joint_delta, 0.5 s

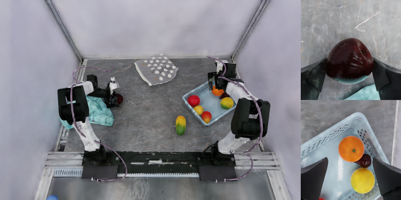R joints -7 95 63 -14 3 -14, 418 -378 120, 68 -15 -72, 1 -98 21, 89. L joints 9 113 67 -36 49 78, 371 264 34, 22 -73 -64, -95 -31 2, 88. Camera -165 16 950, 50 2 -87, 0 -100 -3

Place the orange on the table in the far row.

R494620544510531536501 L499435582365499492501
